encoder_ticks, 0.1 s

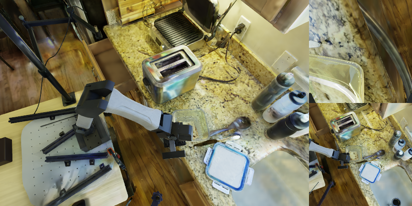R joints -39 115 79 -38 -12 77, 375 -206 41, 34 -1 -94, -85 42 -32, 45. Camera 156 -398 826, 22 40 -89, 88 -48 0
1602,3360,2950,1616,1912,2926,45

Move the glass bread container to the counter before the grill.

1602,3360,2950,1618,1912,2927,42
